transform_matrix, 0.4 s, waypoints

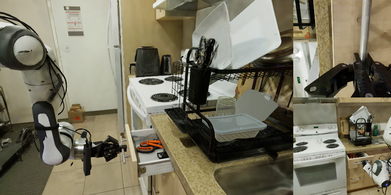R 619 32 -87, 79 -60 -14, -12 9 -99, 13. Camera 189 -483 411, 71 61 -34, 65 -76 -1
matrix: -0.606 -0.116 0.787 0.619 -0.796 0.086 -0.600 0.032 0.002 -0.990 -0.144 -0.087; gripper: 0.013

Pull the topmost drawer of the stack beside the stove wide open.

matrix: -0.603 -0.133 0.787 0.540 -0.798 0.105 -0.593 0.090 -0.004 -0.985 -0.170 -0.087; gripper: 0.000
